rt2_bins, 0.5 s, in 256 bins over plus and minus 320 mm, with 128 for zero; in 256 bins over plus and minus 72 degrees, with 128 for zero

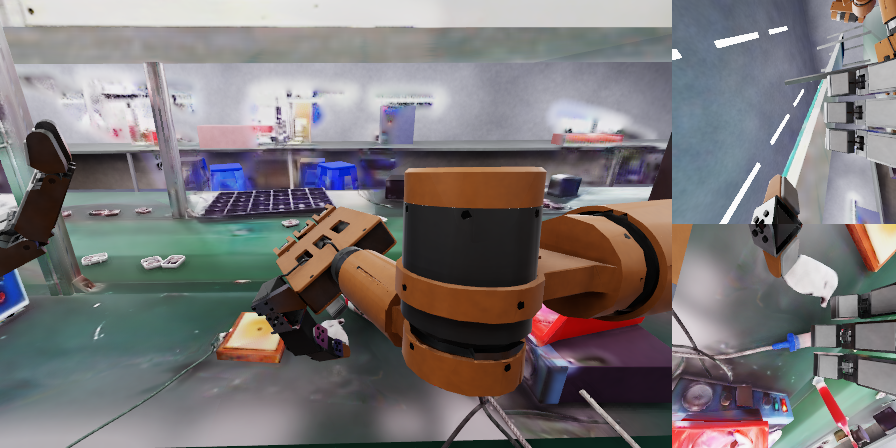R 449 -9 60, -10 -45 -89, -88 46 -14, 49, tips -130 -48 136, -165 -117 121, -123 -133 130, -100 -159 117. L 390 354 362, 35 -27 90, -15 -96 -23, 69, tips -133 53 134, -161 132 129, -136 160 129, -111 184 117. Base. Camera 72 0 364, 94 0 -35, 0 -100 0

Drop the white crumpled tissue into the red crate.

0 133 129 131 129 125 129 148 128 128 128 128 128 128 128 128 128 128 128 128 128 128 128 128 128 128 112 128 128 128 128 128 128 128 128 128 128 128 128 128 128 128
